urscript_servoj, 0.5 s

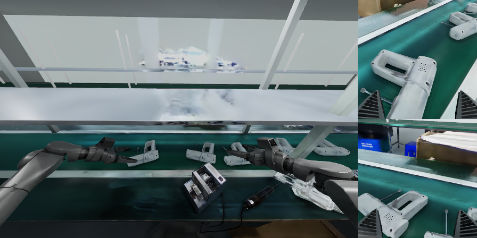R joints -80 -23 38 -143 20 -58 38, 481 -331 201, 81 30 -50, 34 -94 0, 119. L joints 64 49 -20 -100 -16 27 -67, 501 328 117, 49 -61 -63, -77 -64 1, 119. Base. Camera 44 25 665, 86 -1 -51, -1 -100 1
servoj([-1.3915, -0.3936, 0.6626, -2.4894, 0.3551, -1.0074, 0.6696]) # right
rq_move(2) # right
servoj([1.1220, 0.8631, -0.3499, -1.7432, -0.2851, 0.4764, -1.1674]) # left
rq_move(2) # left
set_base([0.000, 0.000, 0.0000])

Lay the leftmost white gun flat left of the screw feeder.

servoj([1.0163, 0.9934, -0.2008, -1.5856, -0.3634, 0.3571, -1.1794]) # left
set_base([0.000, 0.000, -0.0004])
